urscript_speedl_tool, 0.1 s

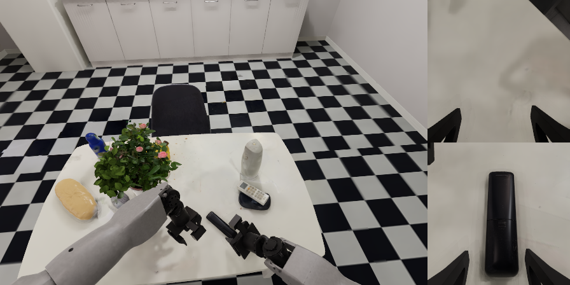R 69 827 267, -55 68 48, 65 -1 76, 55. L -85 807 255, 31 91 -28, -65 -1 -76, 66. Base. Camera 862, 0 75 66, 100 0 0

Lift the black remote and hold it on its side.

speedl(in_tool([0.000, 0.000, 0.000, 0.00, 0.00, 0.00]), a=5) # right
rq_move(95) # right
speedl(in_tool([-0.015, -0.145, 0.017, -0.01, -0.01, -0.04]), a=5) # left
rq_move(67) # left
set_base([0.000, 0.000, 0.00])
